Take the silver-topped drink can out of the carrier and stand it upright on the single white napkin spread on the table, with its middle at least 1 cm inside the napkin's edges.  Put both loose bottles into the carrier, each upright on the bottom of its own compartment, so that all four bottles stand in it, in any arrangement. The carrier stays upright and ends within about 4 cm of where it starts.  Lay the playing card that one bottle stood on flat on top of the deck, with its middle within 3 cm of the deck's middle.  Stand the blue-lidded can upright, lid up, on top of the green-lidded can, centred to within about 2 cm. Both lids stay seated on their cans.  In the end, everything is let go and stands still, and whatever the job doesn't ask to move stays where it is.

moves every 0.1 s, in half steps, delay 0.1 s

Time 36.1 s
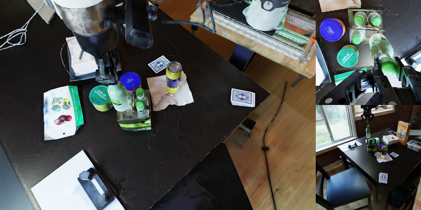C563 R474604322501600500509500400025e567531398

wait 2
R500522500
R497546501
R496570500
R496588499
R496586499
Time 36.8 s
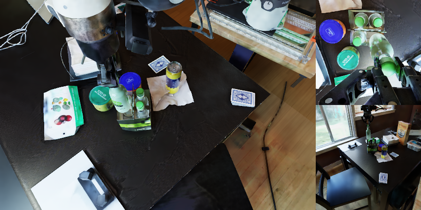C563 R474610322502600501509501400025e566532398

R498576499
R498562499
R499554502
R499558502
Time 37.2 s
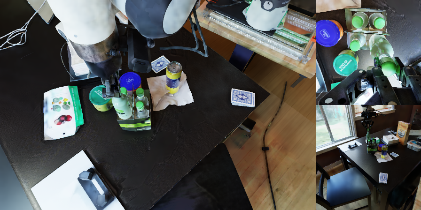C563 R474621322502600502509501400025e565535397

R499564502
R499584502
R499598502
R499596502
